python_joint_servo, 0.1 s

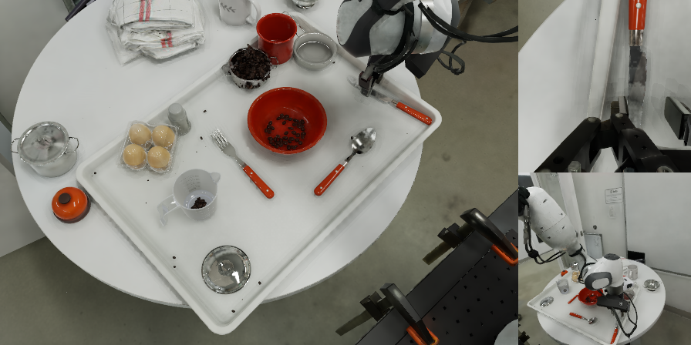R joints -16 49 -9 -108 17 157 -50, 543 -259 37, 0 0 -100, -23 97 0, 37. Camera 223 331 828, 35 -29 -89, -64 -77 0
arm.servo_j([-0.280, 0.864, -0.152, -1.891, 0.291, 2.738, -0.870])
arm.gripper.move(0.037)

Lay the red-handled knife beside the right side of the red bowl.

arm.servo_j([-0.285, 0.866, -0.148, -1.887, 0.292, 2.739, -0.873])
